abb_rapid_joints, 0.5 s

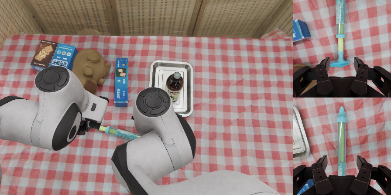R joints 10 1 21 -145 -1 146 85, 394 -15 127, 0 0 -100, -99 15 0, 60. L joints -5 -3 -2 -151 -1 148 47, 423 198 126, 0 0 -100, -99 15 -1, 50. Camera 239 -14 866, 37 3 -93, 11 -99 1
T_ROB_R: MoveAbsJ [10.0,1.4,21.1,-145.1,-1.4,146.4,85.4], vmax, fine, tool0;
T_ROB_R: g_MoveTo 60.1;
T_ROB_L: MoveAbsJ [-4.9,-3.3,-1.8,-151.5,-0.5,148.4,47.2], vmax, fine, tool0;
T_ROB_L: g_MoveTo 49.9;

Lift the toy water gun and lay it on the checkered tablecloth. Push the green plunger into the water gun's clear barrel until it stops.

T_ROB_R: MoveAbsJ [9.9,2.0,21.1,-144.7,-1.5,146.5,85.6], vmax, fine, tool0;
T_ROB_R: g_MoveTo 60.5;
T_ROB_L: MoveAbsJ [-4.9,-2.6,-1.9,-151.0,-0.5,148.5,47.2], vmax, fine, tool0;
T_ROB_L: g_MoveTo 50.2;
